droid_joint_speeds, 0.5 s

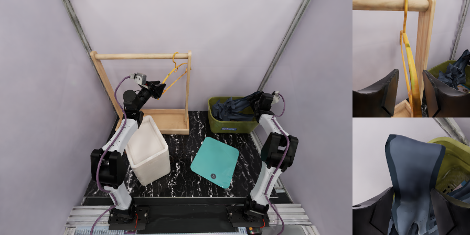R joints -16 121 103 3 5 47, 617 -470 256, 91 -34 -24, -40 -58 -71, 58. L joints -8 101 92 35 29 -17, 514 138 467, 71 -59 38, -66 -75 6, 38. Camera -115 55 869, 69 0 -73, -1 -100 -1

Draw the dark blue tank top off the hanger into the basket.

[0.02, -0.15, -0.19, -0.05, 0.02, -0.01, 0.01, 0.29, -0.57, -0.59, 0.03, 0.23, -0.13, 0.54]
